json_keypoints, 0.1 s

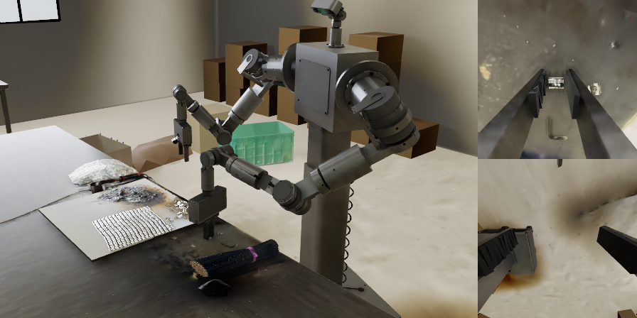R 414 -540 70, -1 -1 -100, 2 -100 1, 96. L 487 108 -15, 0 0 -100, -83 -55 0, 21. Camera 944 1675 877, -32 -88 -34, -94 34 0
{"right": {"points": [415.0, -539.2, 190.1, 413.2, -482.0, 69.7, 415.4, -597.9, 70.4]}, "left": {"points": [486.3, 108.0, 104.7, 469.3, 96.0, -15.3, 503.8, 119.0, -15.3]}}

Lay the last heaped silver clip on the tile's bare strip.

{"left": {"points": [486.3, 107.9, 103.8, 471.4, 97.2, -16.2, 501.6, 117.7, -16.2]}}
